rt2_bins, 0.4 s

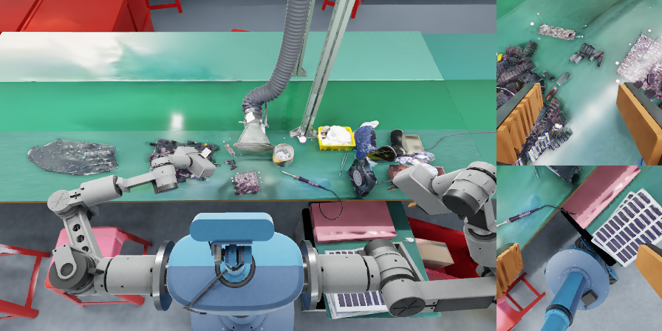R 220 -486 343, 27 4 -96, -66 -72 -22, 68. L 467 122 139, 48 -40 -78, -67 -74 -3, 46. Camera -132 -26 1128, 51 0 -86, 0 -100 0

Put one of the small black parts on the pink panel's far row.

0 128 128 128 128 128 128 0 147 92 96 117 123 125 84
